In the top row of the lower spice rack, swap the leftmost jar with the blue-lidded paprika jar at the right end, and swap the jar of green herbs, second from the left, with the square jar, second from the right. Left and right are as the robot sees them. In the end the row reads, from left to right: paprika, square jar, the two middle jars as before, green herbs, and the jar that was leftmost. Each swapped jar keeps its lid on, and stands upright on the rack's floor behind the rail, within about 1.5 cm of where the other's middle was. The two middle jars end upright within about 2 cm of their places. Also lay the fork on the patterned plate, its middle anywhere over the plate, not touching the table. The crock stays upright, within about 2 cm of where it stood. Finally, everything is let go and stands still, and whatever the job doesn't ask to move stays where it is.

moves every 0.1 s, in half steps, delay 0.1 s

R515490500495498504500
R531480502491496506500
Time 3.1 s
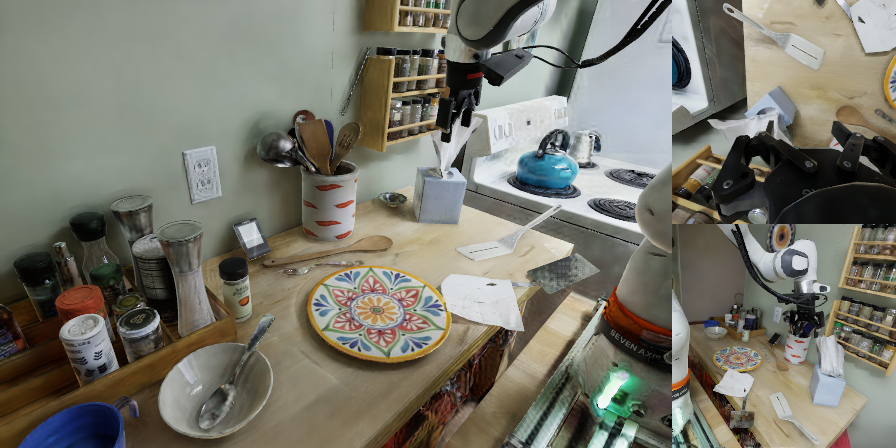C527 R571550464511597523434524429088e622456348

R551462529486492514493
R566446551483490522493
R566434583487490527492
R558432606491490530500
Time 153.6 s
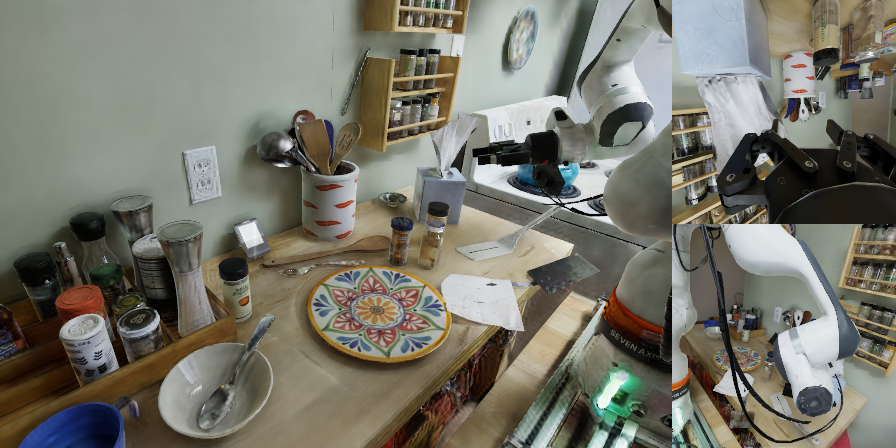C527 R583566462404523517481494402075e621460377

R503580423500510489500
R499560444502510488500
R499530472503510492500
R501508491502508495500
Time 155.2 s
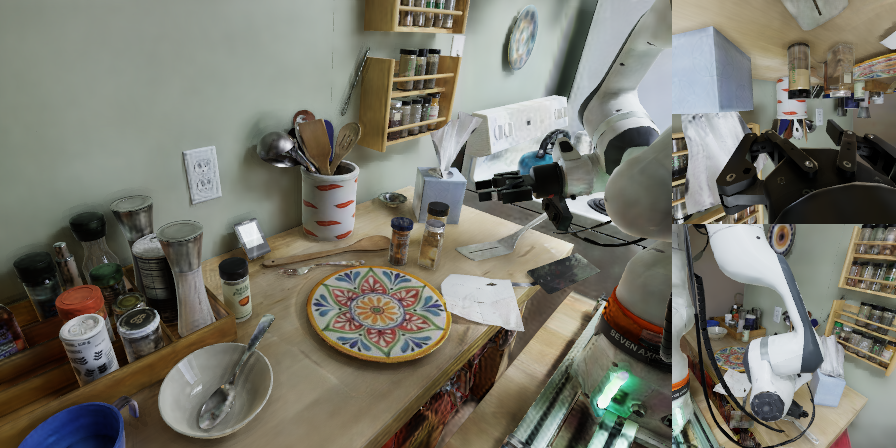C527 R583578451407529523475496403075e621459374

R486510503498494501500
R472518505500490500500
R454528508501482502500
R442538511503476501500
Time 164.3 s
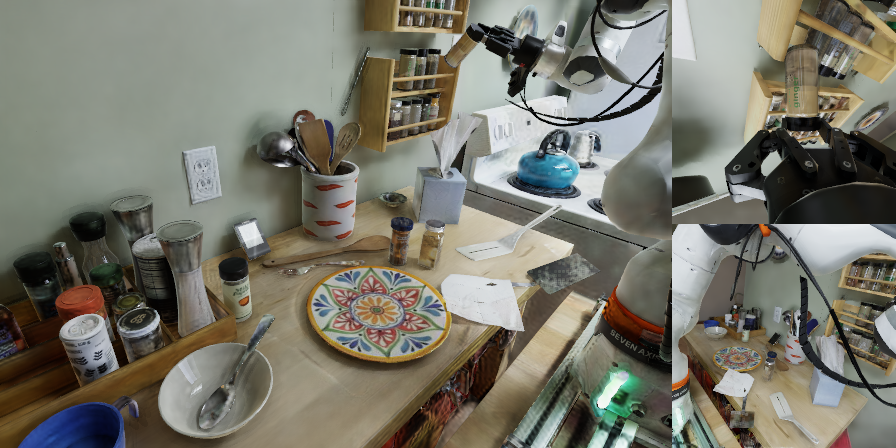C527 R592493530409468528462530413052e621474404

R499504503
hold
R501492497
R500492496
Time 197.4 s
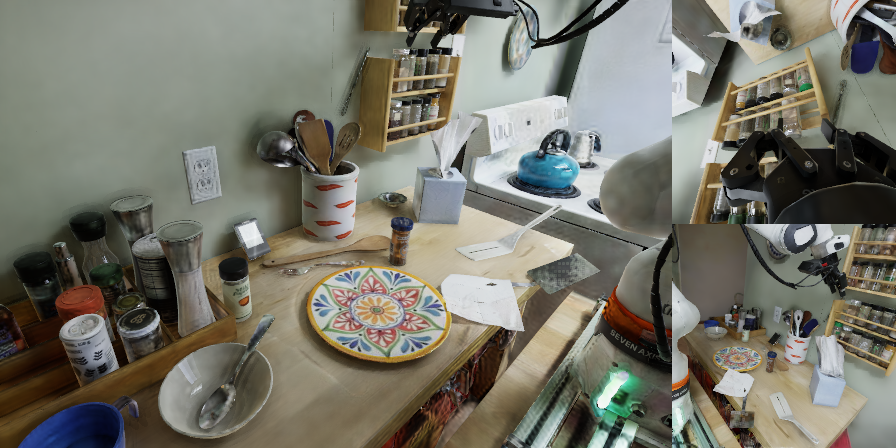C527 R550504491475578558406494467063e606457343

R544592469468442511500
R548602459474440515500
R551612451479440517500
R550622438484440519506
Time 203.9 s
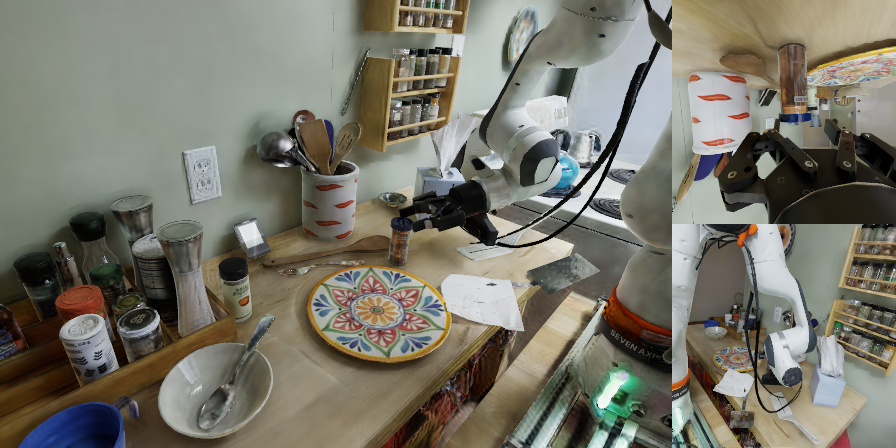C527 R539588430407528479521494402070e606464387

R490524513
R490524513
R491522510
R492516507
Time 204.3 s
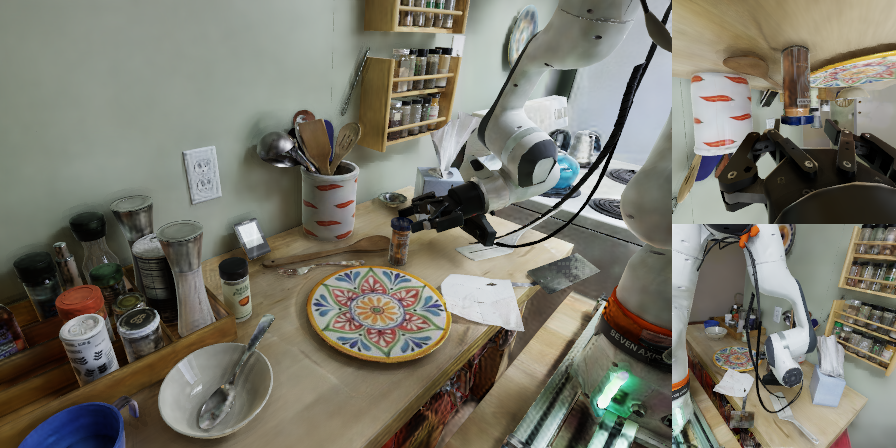C527 R538590431407529479520495402070e605465388

R496510506
R500504504
R503498503
R504494500
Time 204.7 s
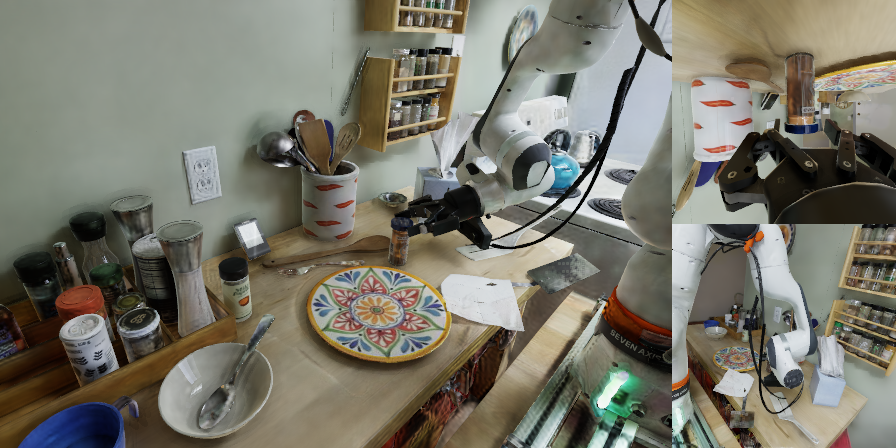C527 R537592432407529479521496402070e603466390

R504494498
R504494498
R504494498
R503494497
R501494497
R500494496
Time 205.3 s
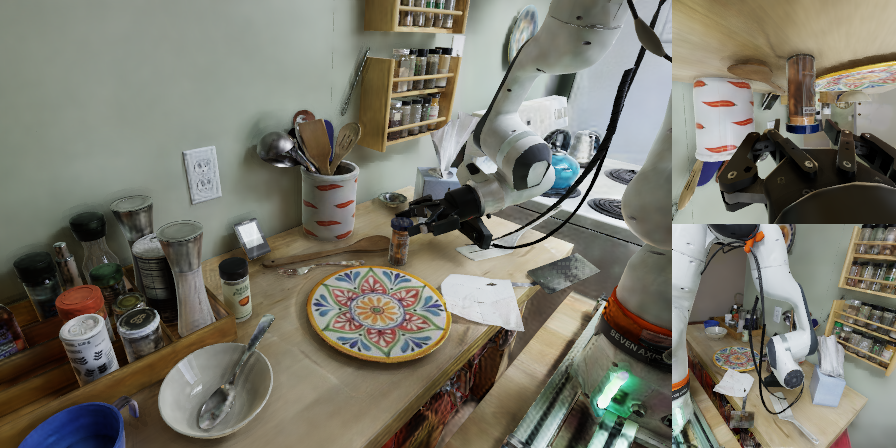C527 R538592432407530479521496402070e603466390

R500494496
R500494496
R500494496
R500494496
R500496496
R500498496
hold
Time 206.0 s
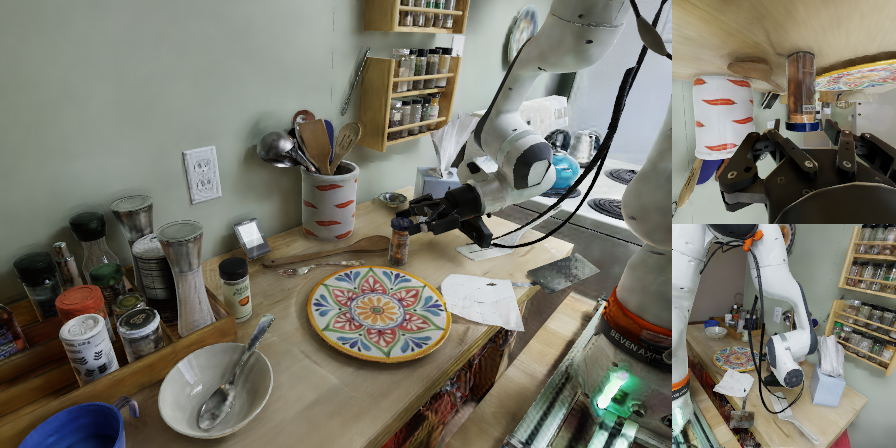C527 R538591432407529479520496402070e604466390

hold
hold
hold
hold
R500500500500500500460
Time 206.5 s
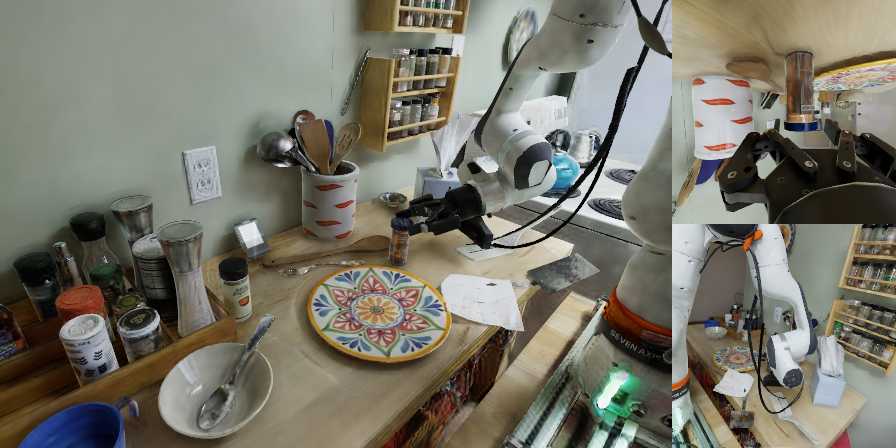C527 R538591431407529479520496402070e604466389

R500500500500500500460
R500500500500500500460
R500500500500500500460
R500500500500500500460
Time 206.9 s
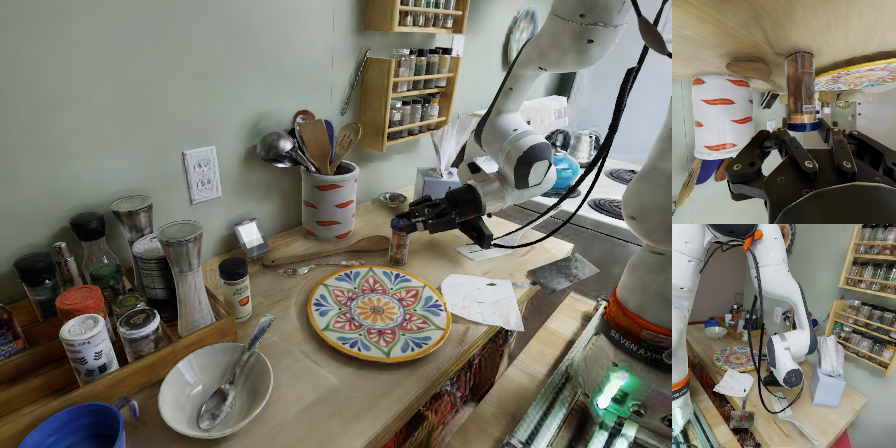C527 R538591431407529479520496402050e604466389

R500500500500500500460
R500500500500500500460
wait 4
R500482500
R500462500
R501446502495506498490
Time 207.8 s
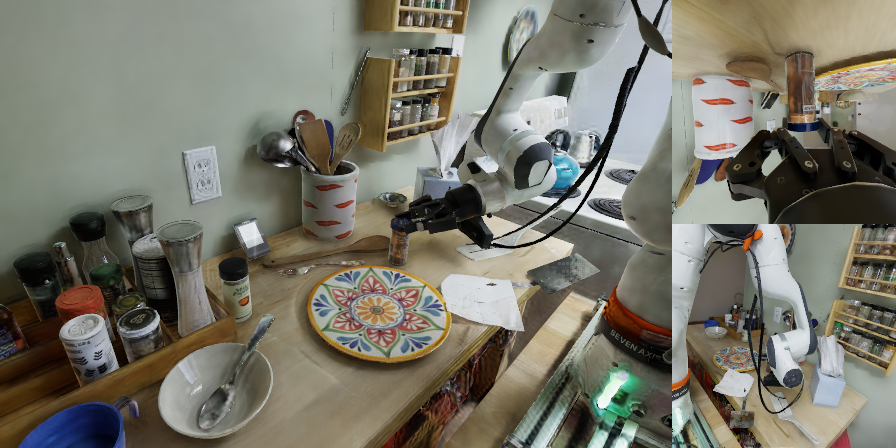C527 R538591431407529479520496402050e604465389

R501434502491512493490
R505430502487518488490
R505428502485522485490
R503424503483524485490
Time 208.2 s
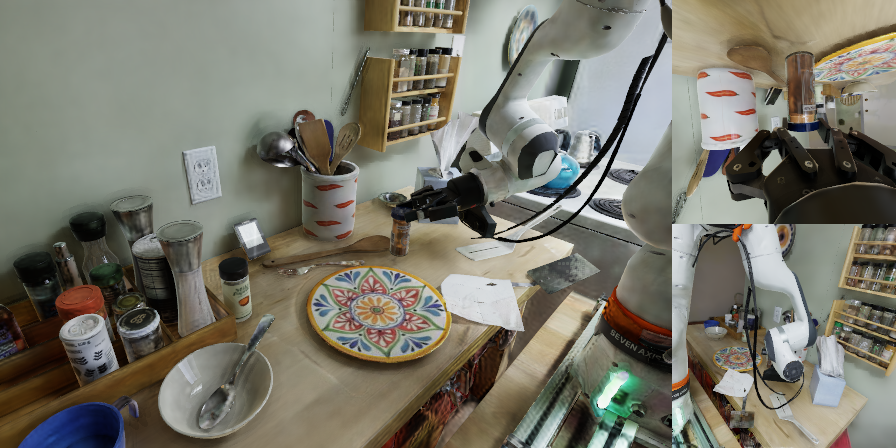C527 R538584433406531483515491402050e607462381

R502424506483526485490
R501424508484528487490
R501424513484530487490
R500426515484530487490
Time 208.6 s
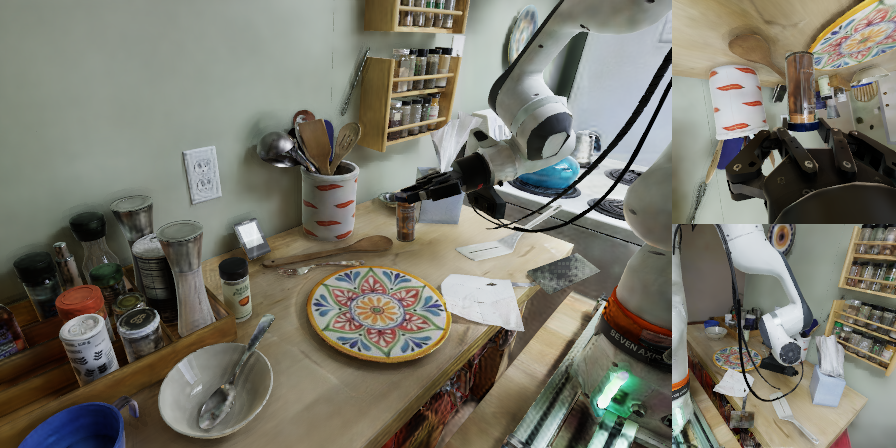C527 R539574434407537491503481402050e614457367

R500426517484530487490
R502424521484530487490
R503424523485530489490
R504416531482534488490
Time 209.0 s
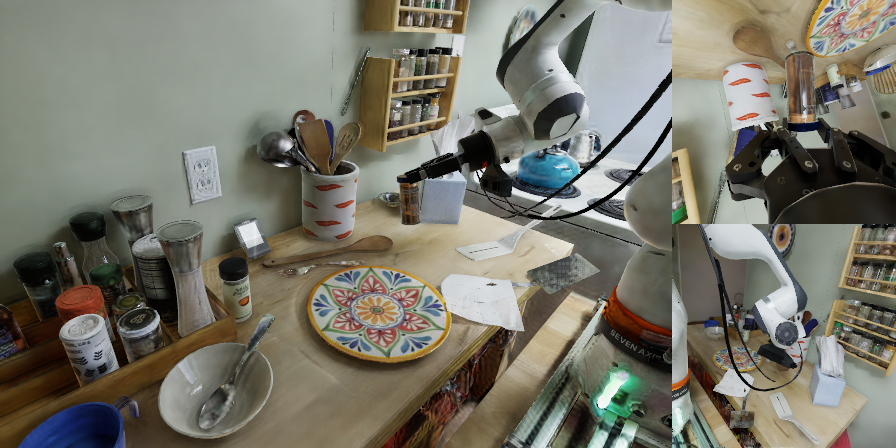C527 R540564438410543502485472405050e620456351

R508410536479538485490
R512402545478542483490
R514394550477546481490
R518390560480548482490
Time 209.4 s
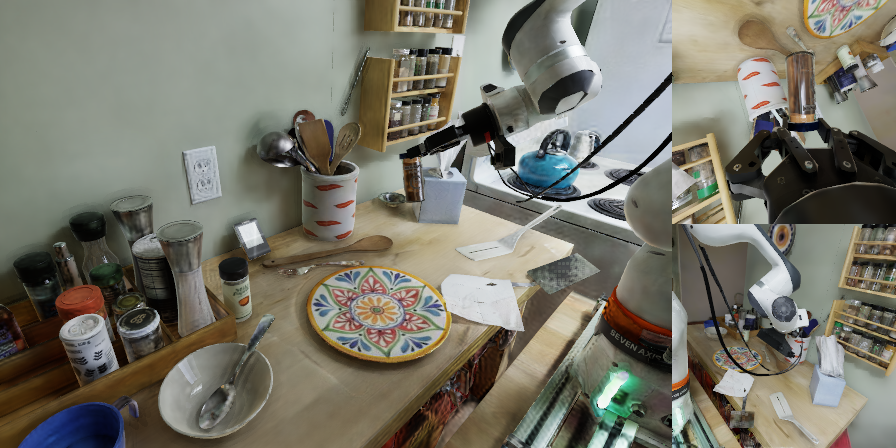C527 R541552444415550514464463414050e624458338

R519388568482550482490
R521392573482550483490
R521398578482552483490
R520404580484552483490
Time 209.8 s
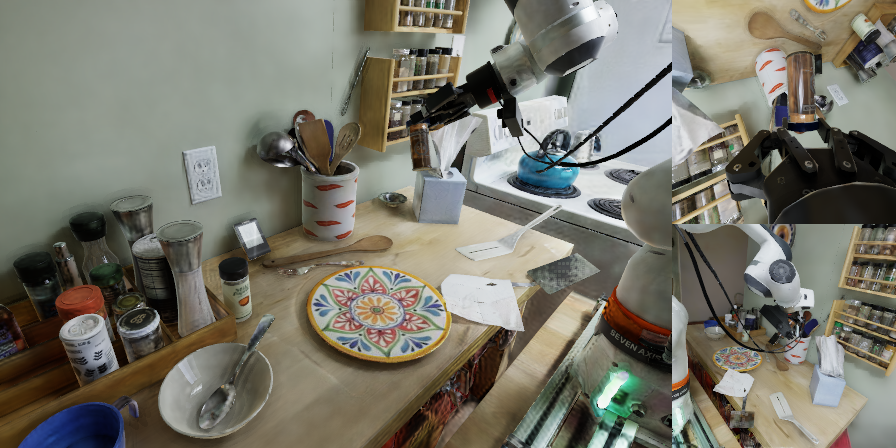C527 R545536453424559529441459430050e624461328

R519408583486552482490
R519412583488554481490
R519414583491554482490
R521420582495554483490
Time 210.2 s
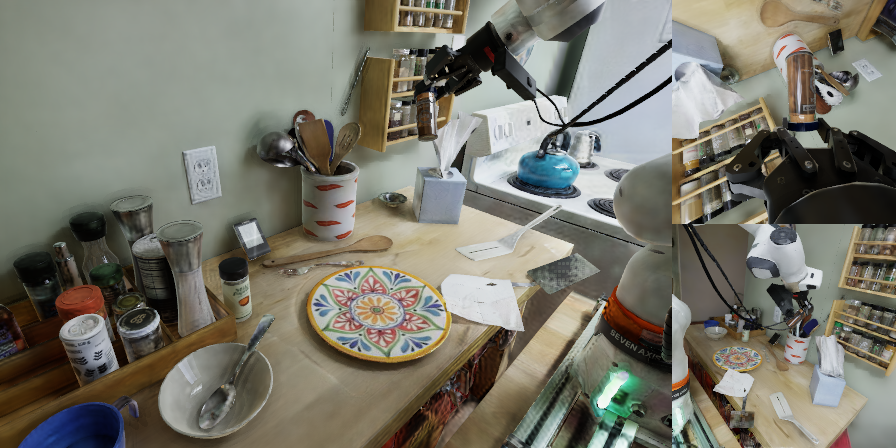C527 R549525461438566542424461448050e619462324

R520422580498554484490
R521428578502554484490
R519430574505554485490
R519436568512554487490
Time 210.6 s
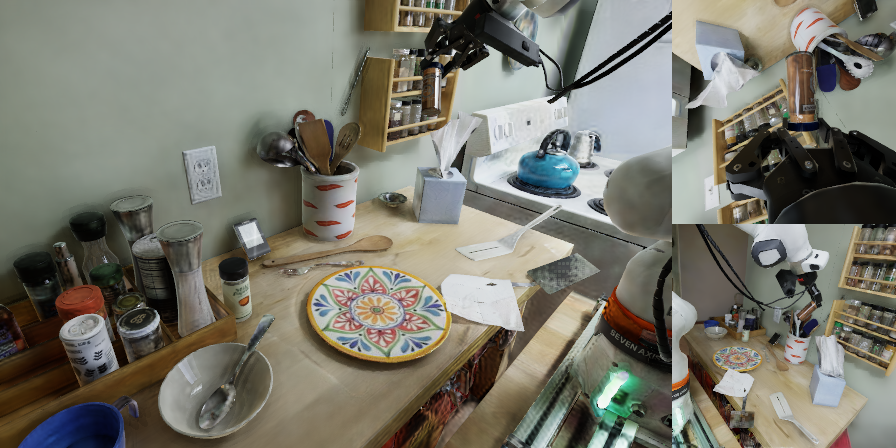C527 R553514471457571556410467472050e609463321

R519440562514554488490
R517444553521552487490
R517448547523550488490e406532491
R514452540529546491490e403542485
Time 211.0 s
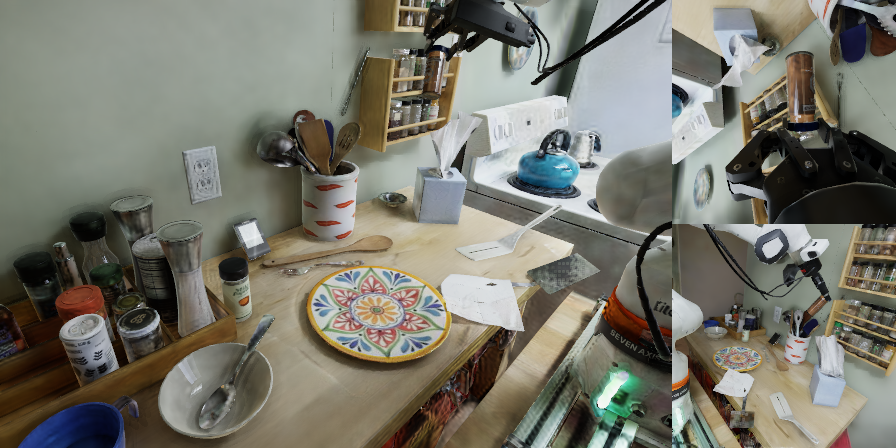C527 R557506479481567572403475498050e594467319

R512456534534544493490
R509460529539542495490
R511466521542540496490
R509474516547536498490
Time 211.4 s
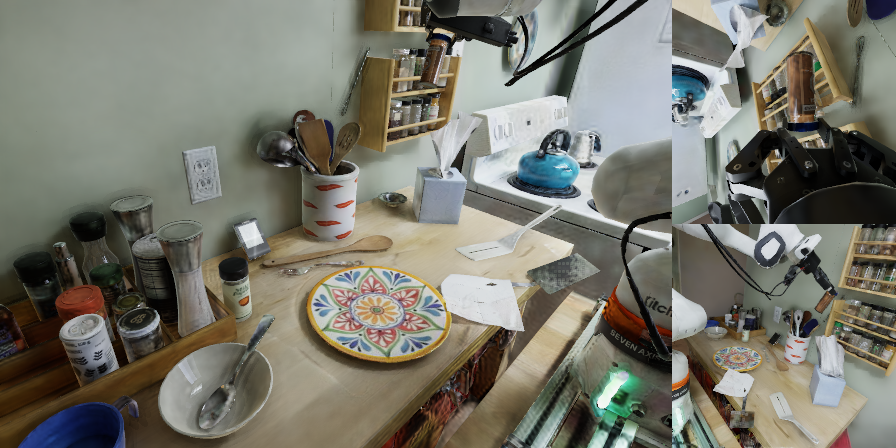C527 R558500483498553584404475513050e581475316

R507478512549534499490
R504480509551530503490
R499482509552526507490
R495484509552522511490
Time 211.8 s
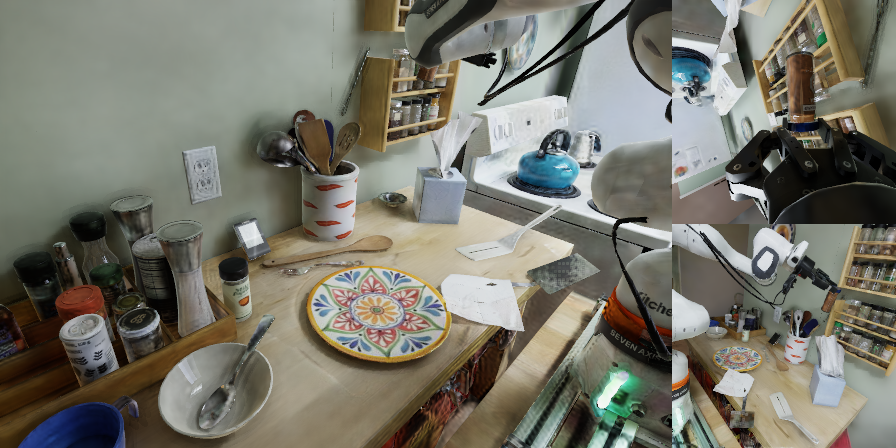C527 R559498484509535593407470520050e569485314

R489484511553518513490
R486486512547512513490
R485488515544508512490
R481490516538504513490
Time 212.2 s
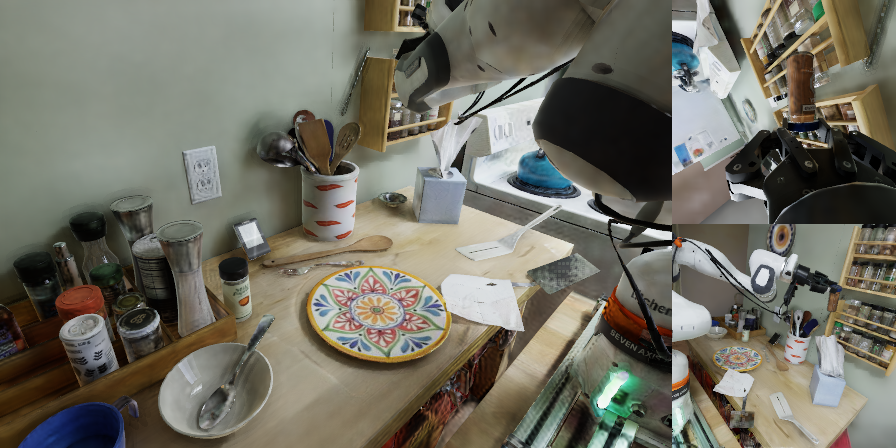C527 R558497485515510598411459518050e556499315

R479490517536502513490
R473492520535500516490
R470494521535498516490
R467496524535496516490
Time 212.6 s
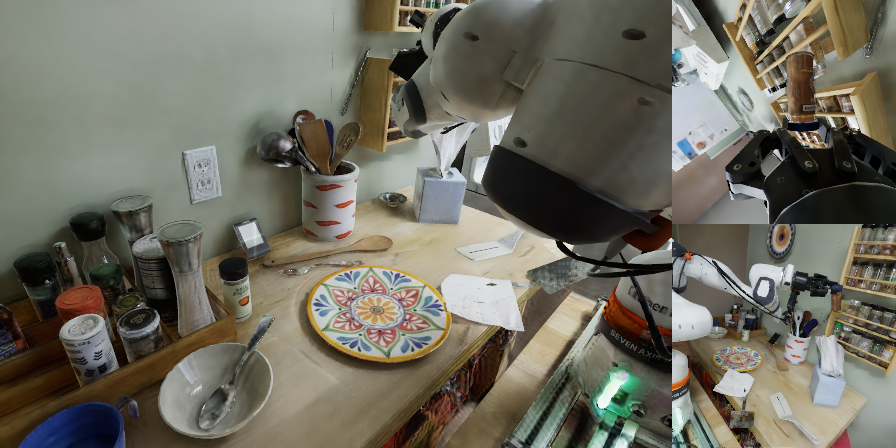C527 R557497486516497599413452513050e549508319

R464496528533494517490
R462496529530492516490
R463494530526492515490
R465494525518492512490
